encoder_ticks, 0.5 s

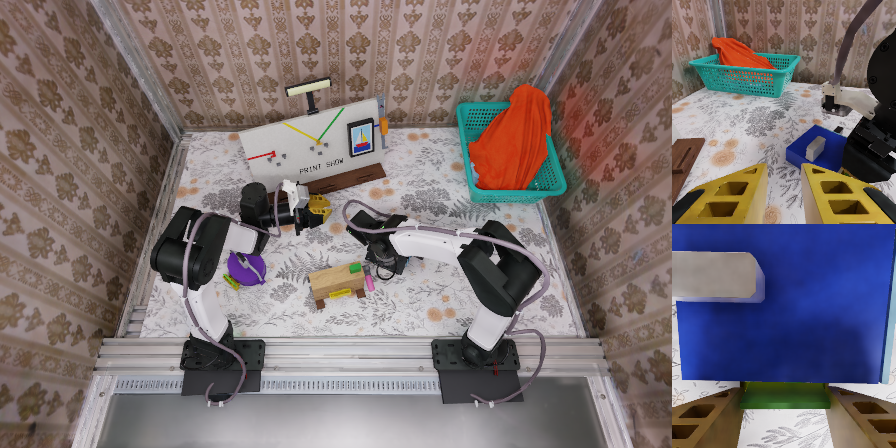R joints 46 100 58 -43 16 72, 243 -109 32, 26 -13 -96, -44 -90 1, 45. L joints -19 106 38 61 61 5, 334 50 152, 20 -98 -6, -98 -20 4, 18. Camera -165 4 949, 49 2 -87, 0 -100 -3
2568,3186,2710,1557,2231,2872,45,1826,3256,2481,2741,2747,2101,18

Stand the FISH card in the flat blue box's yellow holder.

2560,3169,2685,1571,2219,2872,38,1826,3256,2481,2741,2747,2101,18
